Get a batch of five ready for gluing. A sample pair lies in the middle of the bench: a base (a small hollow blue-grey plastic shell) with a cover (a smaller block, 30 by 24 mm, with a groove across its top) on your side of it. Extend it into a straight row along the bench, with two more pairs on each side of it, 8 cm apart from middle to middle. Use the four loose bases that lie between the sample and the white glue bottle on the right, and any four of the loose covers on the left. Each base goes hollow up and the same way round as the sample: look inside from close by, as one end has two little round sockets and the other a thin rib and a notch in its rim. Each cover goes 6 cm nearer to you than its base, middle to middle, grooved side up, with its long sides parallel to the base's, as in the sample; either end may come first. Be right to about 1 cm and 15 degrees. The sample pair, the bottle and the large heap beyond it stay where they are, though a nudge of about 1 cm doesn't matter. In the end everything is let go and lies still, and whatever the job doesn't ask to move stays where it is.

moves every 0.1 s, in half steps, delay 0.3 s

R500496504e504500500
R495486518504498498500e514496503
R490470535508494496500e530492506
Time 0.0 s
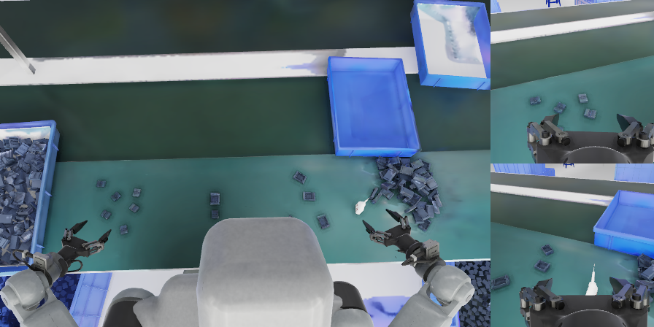C566 R606786334465556575591501542090e577769209 L384789325530557576594496466090e416765202

R479456551512490497500e548486509
R472442564514488497500e561478512
R460436572514486497500e573472516
R447428579514484497500e583464523
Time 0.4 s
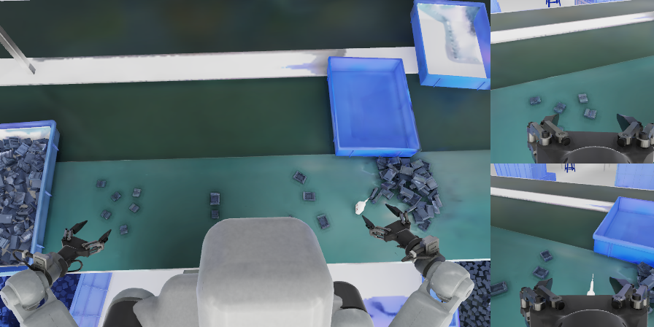C566 R604781340463552577590498544090e583767210 L384789325530557576594496466090e416765202

R431428578514482499500e591456527
R419430577512482503500e596448534
R408440571506482504500e598438542
R398452564502482504500e599430550
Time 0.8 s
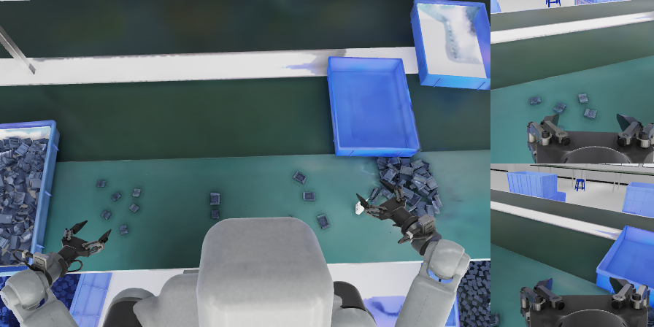C566 R595766356456542579586493551090e597761214 L384789325530557576594496466090e416765202

R391468556498482506500e597420556
R387488544490484507500e592412563
R390512532482488505500e586404571
R397534518476490503500e578398577
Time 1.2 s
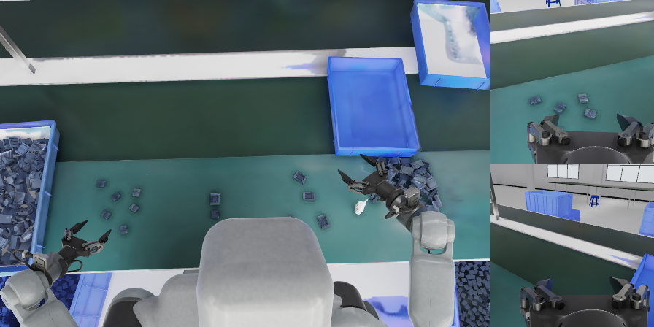C566 R576755370446536576581497559090e616748223 L384789325530557576594496466090e416765202

R406558503470494498500e565394582
R422580489464498494500e555390585
R438598470461498490500e543390589
R460612458457502483500e531390590
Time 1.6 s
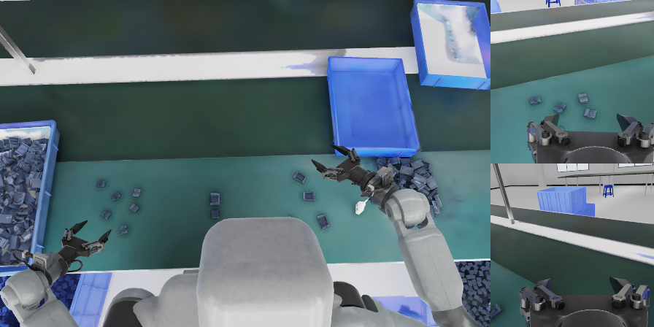C566 R557760376442545568579510561090e631729237 L384789325530557576594496466090e416765202

R481620443457506479500e519394591
R502620432457506473500e507398589
R523620419458506469500e497404586
R537610412460506468500e489412582
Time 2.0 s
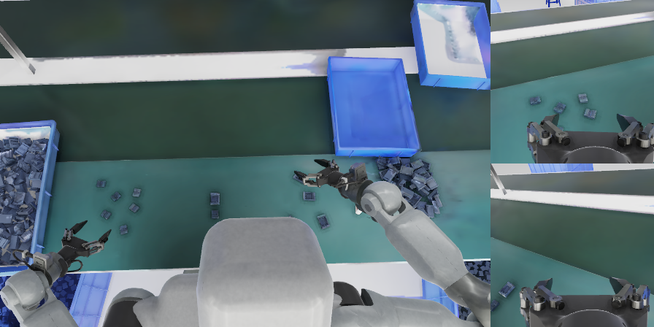C566 R550781370449567554583521552090e637708254 L384789325530557576594496466090e416765202

R559588415464508466500e484418571
R567568422468508466500e480426565
R567556422472506468500e477436557
R562544430478504473500e477446549
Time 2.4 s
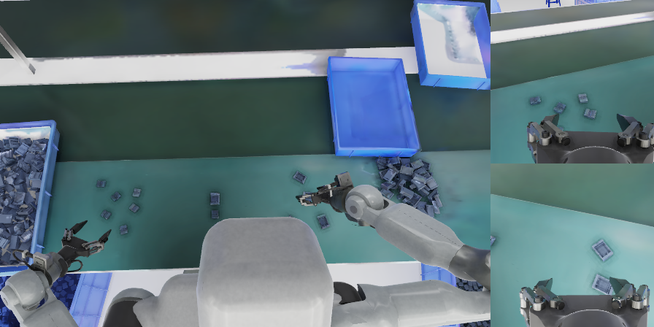C566 R558804353470589534591516539090e636691269 L384789325530557576594496466090e416765202

R556530441481504477500e480458539
R542518458487504483500e484470529
R523508477493500490500e489482517
R511504489496500496500e496492508
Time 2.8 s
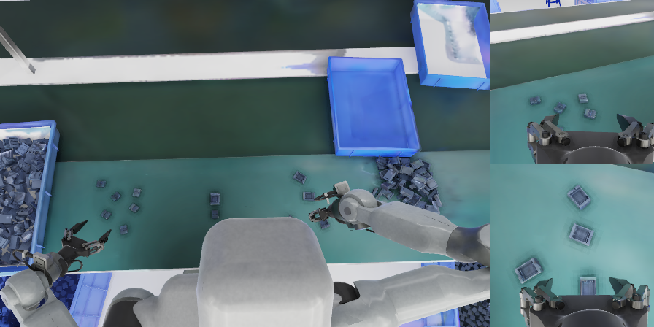C566 R571813339490598519595504532090e633681279 L384789325530557576594496466090e416765202

R502500496
hold
hold
hold
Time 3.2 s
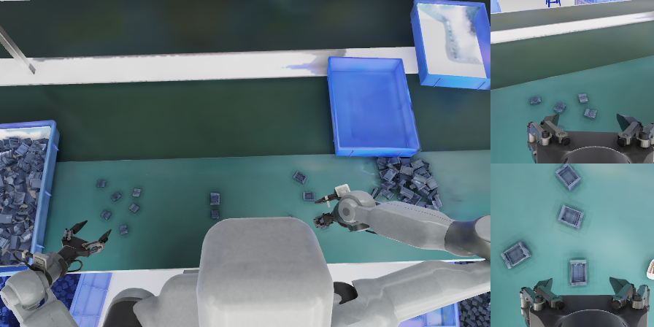C566 R575814336494599516595501531090e631678281 L384789325530557576594496466090e416765202

hold
L498500500e494496500
L492500502498502502500e478488497
L482504503494506506500e454472493
L474506506492510508500e432458494
L467508508489512509500e418442495
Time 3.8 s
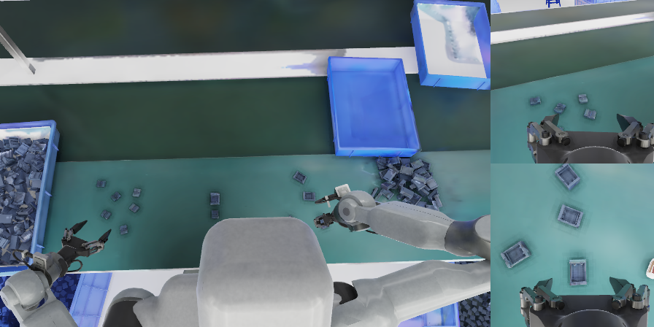C566 R575814336494599516595501531090e631678281 L384788325530558576594497466090e412763201

L465510512487512511500e406428501
L463512516485514511500e397414510
L465516520483516511500e392402524
L466522526481514513500e393394540
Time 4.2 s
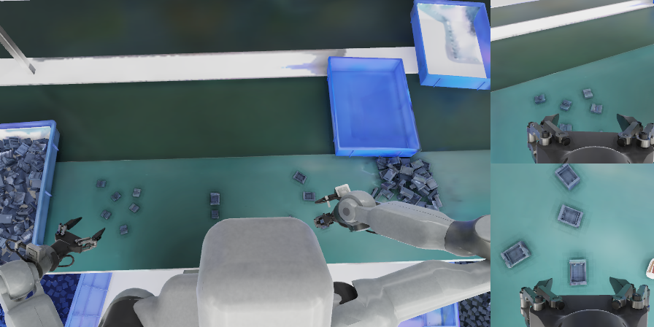C566 R575814336494599516595501531090e631678281 L378789328531565569591501459090e397752202

L472528532479516513500e398390558
L478532537477516513500e405388579
L482536541477516513500e416390593
L489542543477516513500e432396608
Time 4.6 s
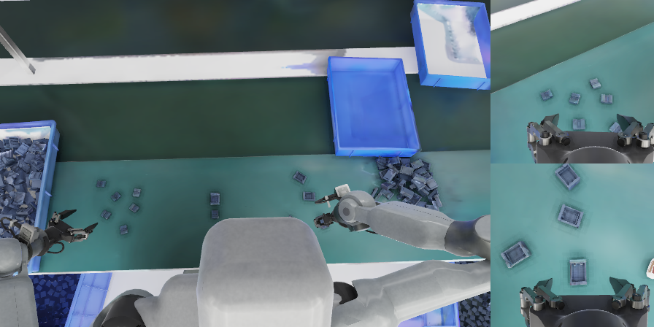C566 R574814336494599516595501531090e631678281 L372792335533575557585503448090e376731210

L495548544479514513500e447408617
L503550544481514513500e463420622
L512554543481512513500e477434625
L518554543483512513500e489450622
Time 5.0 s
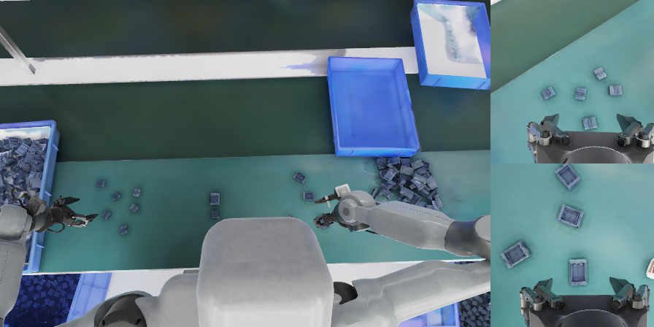C566 R574814336494599516595501531090e631678281 L370798345531585542579502438090e361711231

L522550539487512511500e499464612
L520546533489510509500e506472597
L514538527492506508500e509482579
L513530521494504504500e509490559
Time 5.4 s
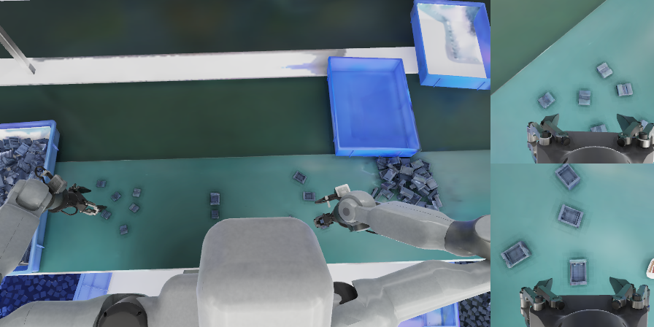C566 R574814336494599516595501531090e631678281 L375809355527592530572501431090e358699254

L506520508496504504500e506494534
L500510502e503498514
hold
hold
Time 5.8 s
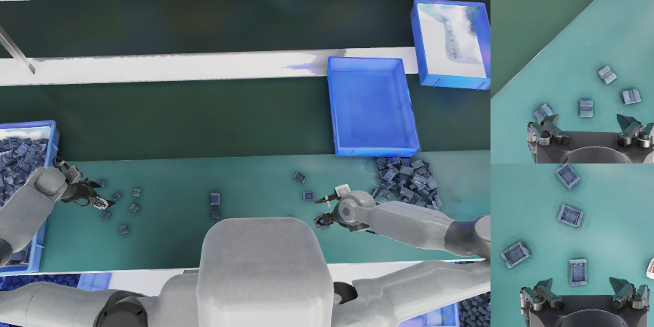C566 R574814336494599516595501531090e631678281 L378814359525594524569500428090e359696267

hold
hold
R498514502500498498463 L502514502500496500460
R494526502500498498463 L504526504500494498460
R498540504500498498473e475490559 L506536504498496498469
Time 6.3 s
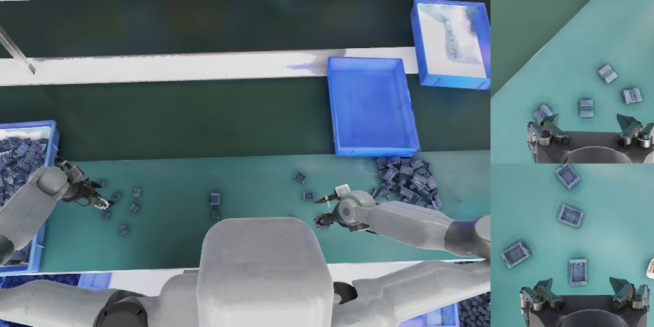C566 R574814336494599516595501531090e631678283 L378815359524594524569501428090e359696269

R502548506500498498491e470494562 L506542508500498500487
R508542502 L508536508
R504534502 L506528504
R504522504 L504516504
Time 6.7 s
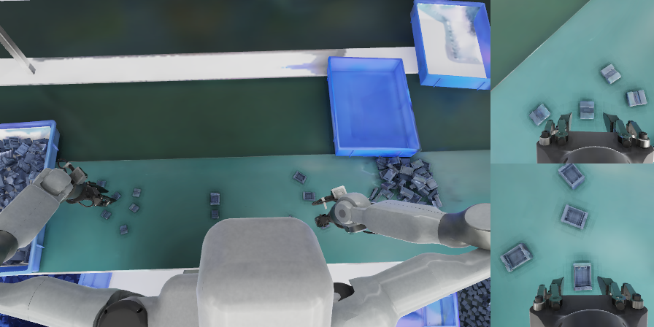C566 R573821337494598516595500532053e628678289 L379822361524594525571500430048e360697273

R504512504 L502508504
R504506504500500500460 L500502502500500500460
R502502504500500500460 L500500502500500500460
R504500504502500500460 L502500502500500500466
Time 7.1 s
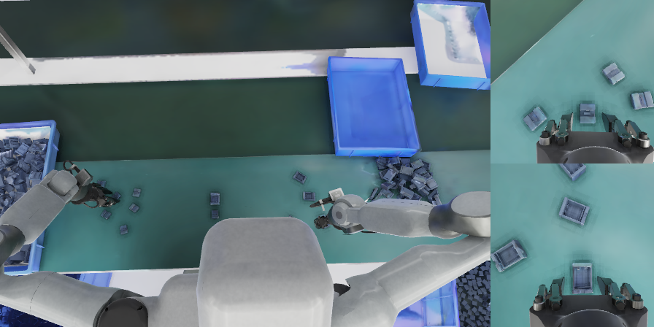C566 R573825337494599515594500533053e626679295 L380826361524594525571500430047e361698277

R504500504502500500472 L502500502500500500478
R502500504500500500472e496496506 L502500500500500500478
R500500502500500500472e496496508 L500500500500500500478
hold
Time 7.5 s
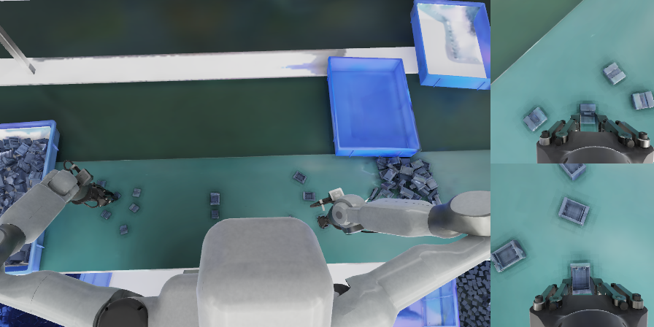C566 R573826337494599516594500533028e625679295 L380826361524594525571500430023e361698277

hold
hold
hold
R502488502 L500486500
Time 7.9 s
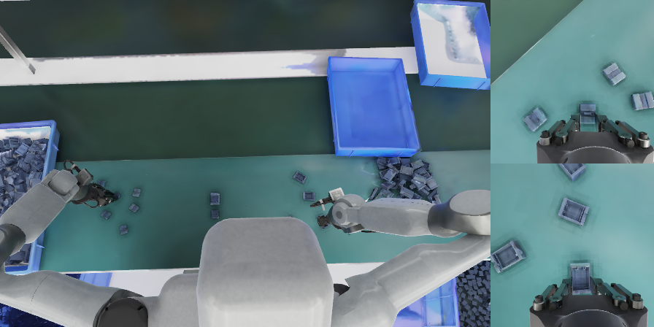C566 R573826338494599516594500533028e625678295 L380826361524594525571500430023e361697276

R502476502 L500474500
R490464503500492500490 L512464501500496500490
R482460503500484500490 L522460497500494500490
R465468514502460500490 L548468495502490498490
R453478519502442500490e449446551 L565478490502484498490
R445486523500428500490e425440578 L587488479500480498490
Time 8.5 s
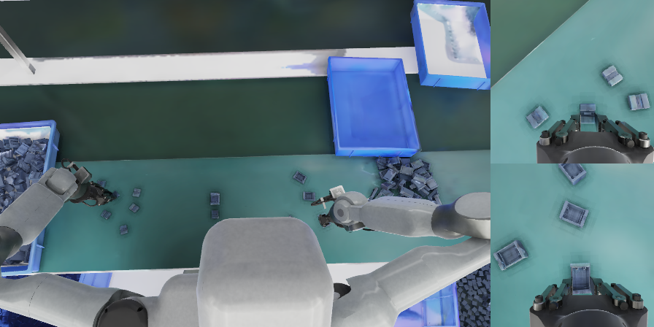C566 R572820338494599515592500538028e624674295 L381820361523594524573500432023e360697273

R446494527500416496490 L597492480500476498490
R444500529500414496490 L606496474500476498490
R438502526500416498490 L602498472500476498490
R440502527500416496490e406478573 L602498472500478498490e506490528
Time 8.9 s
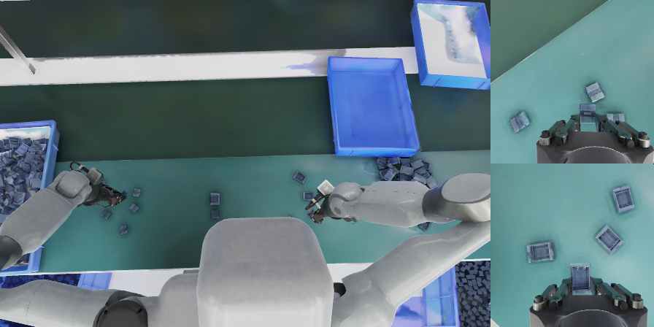C566 R561816342486598511561500579028e614666304 L395817358518594529584501446023e359697269

R438502526500414496490e400482568 L600500472500478500490e511484547
R438502528500414496490 L598498474498478500490
R438504528500416498490 L598500472498476498490
R436504528500414498490 L598500474500476500490
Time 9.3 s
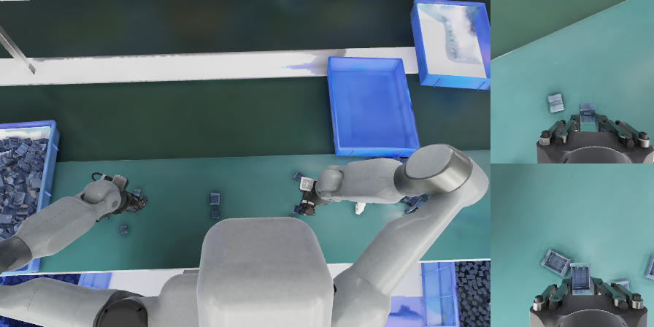C566 R546816348483598499495500600028e595661319 L417817353511594533594501467023e361697275

R436502528500414498490 L600500470500478500490
R434502528500416498490 L600500474500478498490
R434504528500416498490 L598502474498476498490e549512589
R432506528500414498490 L585508477498478500490e553516587
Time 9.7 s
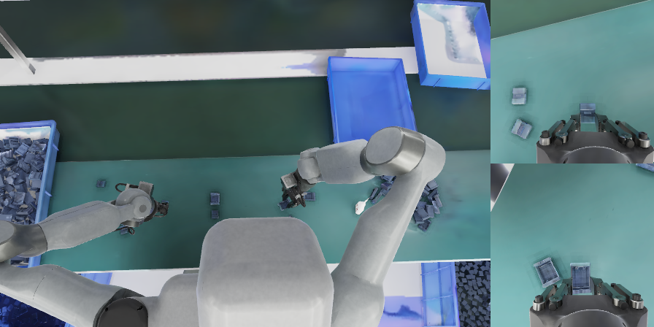C566 R535816352486598490443500582028e579661328 L433817349505594534599501484023e366697287

R430506528502416498490e444538529 L575512478500482500490
R436512524502426500490e466548526 L551524483500488500490
R437518520500436502490 L535530488500494500490
R457526514500456500490 L510530497
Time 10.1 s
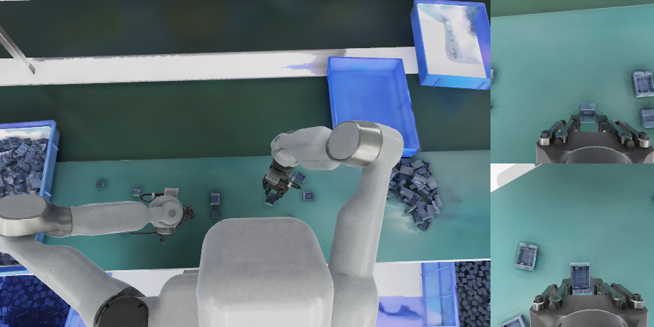C566 R523817358496599484405502532028e564665334 L450818345499594535600500502023e374701302

R468532506500472500490e499554518 L502528500e519496521
R486534499498486500490e525558513 L498522502e517488519
R488532495 L496512502
R498522498 L496506502
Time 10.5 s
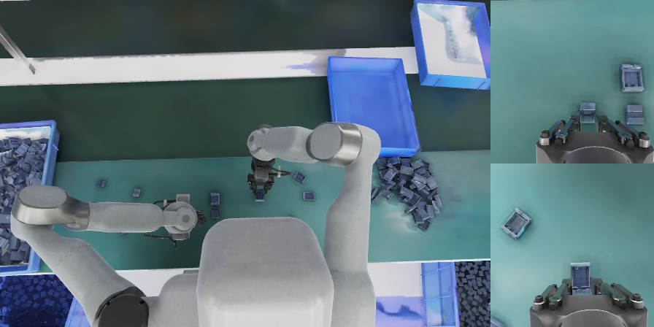C566 R515821361503599485400502496028e559673337 L455824343499594534600500504023e380705309

R498514498e528532504
R498508500e528526502 Le506488506
R494504496 Le506488506
hold
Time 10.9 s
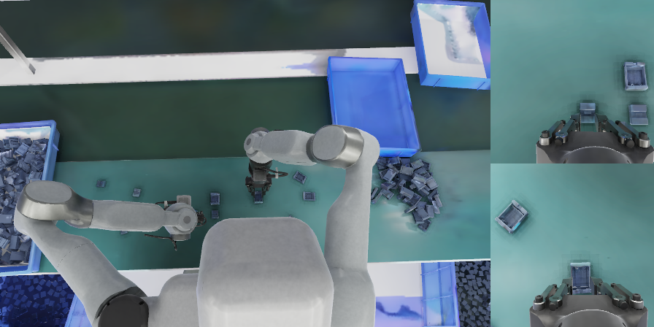C566 R514825361503599484400502495028e561680339 L455826344498594534600500504023e382704311

hold
hold
hold
R500502498500502500514 L500500500500500498514
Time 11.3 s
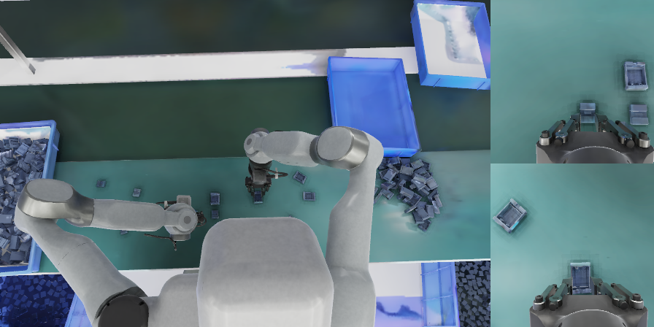C566 R514826361502599483400501496028e564683339 L454826344498594535600501504023e382703311

R500502498500502500511 L502500500498500498511
R500486498500500500509e524504497 L500484500498500500509
R500468498e532498494 L500468502
R504456494498506504500 L490454497502498500500
R513450491498512502500 L479452491e474464470
R535460480496524500517 L451464481498494498514
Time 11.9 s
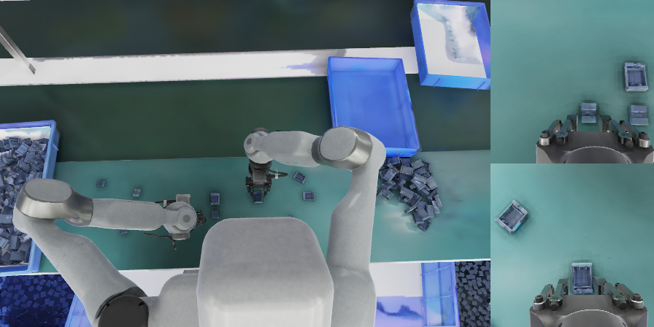C566 R514823361502599483400502496038e567682338 L454823344498594534600500504033e380701310

R552474469492534502517 L423476473498492498513
R575488456490542501511 L398488466500488500509
R581492453490548501500 L392494462500486500500
R583494447488550503500 L388500459498484500500
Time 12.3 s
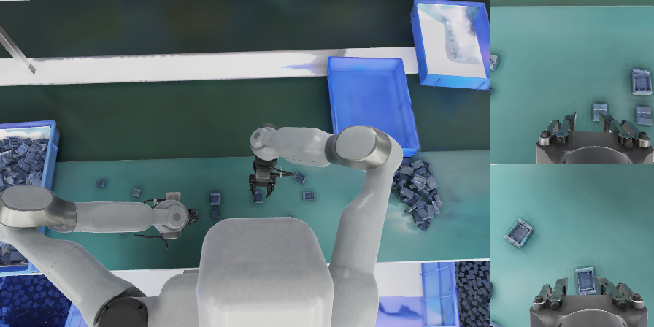C566 R519816356498598479401500512051e577678334 L444815342497594534600500509044e372696298

R583496447488552505500 L388500461498486498500
R575498452490548505500 L386500463498486498500
R565498458492542506500 L386500465500484498500
R544498472496528504500 L397500472500484498500
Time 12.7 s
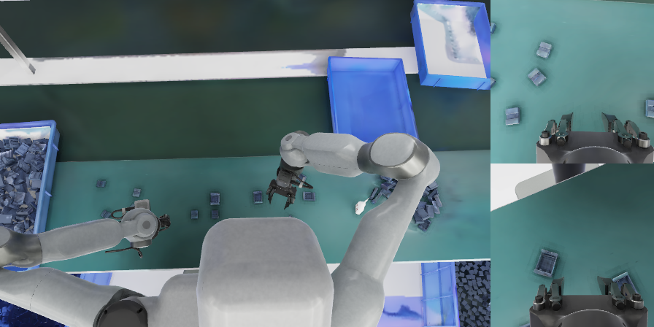C566 R535815346488596474411501545054e594676326 L420815334493594534598501518046e361696271

R527498482498518504500 L409502473500486498500
R510498493500508502500 L437498486502492500500
R504500498 L460498492500494500500
L486498497
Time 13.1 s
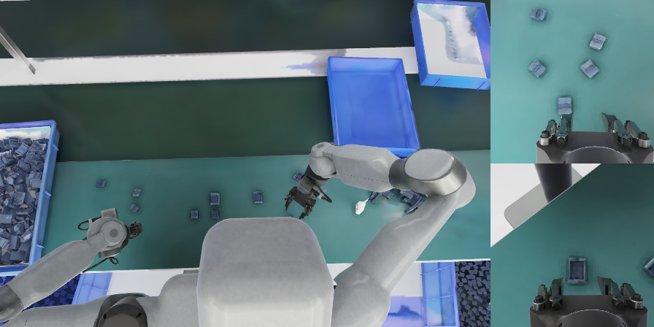C566 R545815340480594474422501563054e606676318 L398815327490594533596500527046e358703242

L496500500
hold
hold
R496510496 L500512504
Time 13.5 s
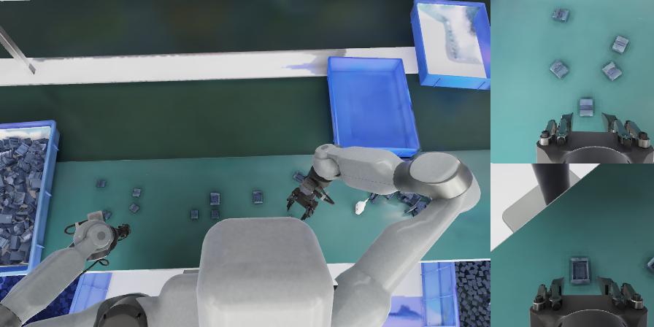C566 R545815339479594474423501564054e608676316 L393815326489594532595501530046e359706234

R492522494500498502500 L500524506
R491536485 L494538508
R491544487 L494546508
R493540488 L494540506
R495532490 L496532502
